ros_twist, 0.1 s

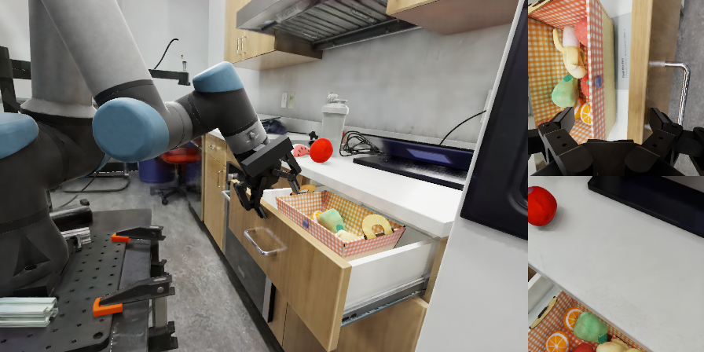R 466 12 -27, 53 5 -85, -84 -7 -53, 85. Camera 217 -464 175, 38 89 -26, 92 -38 7

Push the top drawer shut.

twist: {linear: {x: 0.054, y: 0.006, z: 0.003}, angular: {x: 0.01, y: -0.16, z: -0.01}}
gripper: {position: 0.085}
